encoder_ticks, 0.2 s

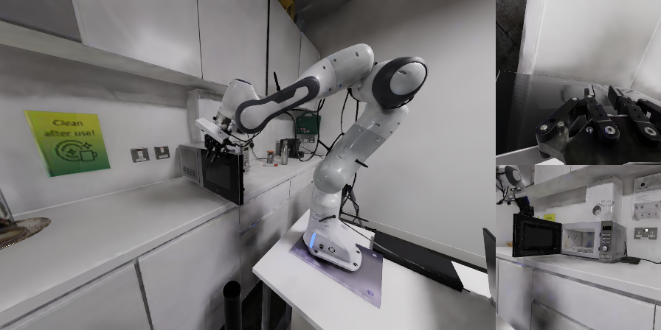R joints 13 -31 22 -143 -1 144 108, 427 285 230, 52 12 -85, 80 28 53, 30. Camera -139 627 353, 67 -70 -24, -72 -69 0
2200,1693,2302,420,2035,3688,3276,30

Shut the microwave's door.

2214,1659,2264,389,2046,3685,3240,30
